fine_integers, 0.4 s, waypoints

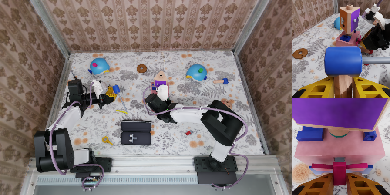R 335 -49 78, 79 0 -61, -1 -100 -1, 14. L 311 186 185, 42 -86 -27, -90 -44 -1, 18. Camera -154 6 958, 49 2 -87, 0 -100 -3
33511,-4862,7849,-28140,257,-13784,1363,31077,18588,18485,17745,-11184,13525,1776

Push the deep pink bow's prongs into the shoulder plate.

34116,-4862,8258,-27999,390,-13980,0,31075,18584,18474,17733,-11199,13545,0
